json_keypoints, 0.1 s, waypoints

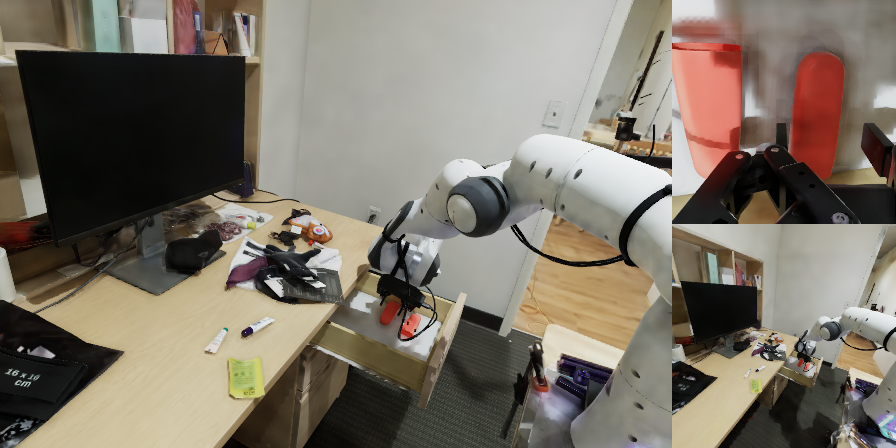R 546 -450 -174, 24 -13 -96, 96 14 23, 59. Camera 183 597 597, 45 -79 -42, -83 -54 12
{"arm": {"points": [516.2, -434.7, -59.1, 507.6, -455.8, -183.3, 583.4, -445.1, -165.4]}}

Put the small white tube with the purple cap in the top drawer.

{"arm": {"points": [509.5, -432.0, 17.8, 500.1, -453.1, -106.3, 575.8, -441.9, -89.2]}}
